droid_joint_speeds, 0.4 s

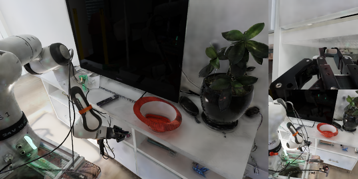R joints 25 93 -19 -96 -122 128 -159, 476 -155 -173, 66 -60 -45, 68 73 1, 22. Camera -173 -640 685, 72 44 -54, 48 -88 -8

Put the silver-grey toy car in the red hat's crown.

[0.26, -0.44, -0.03, -0.74, -0.17, 0.09, 0.52, 1.00]
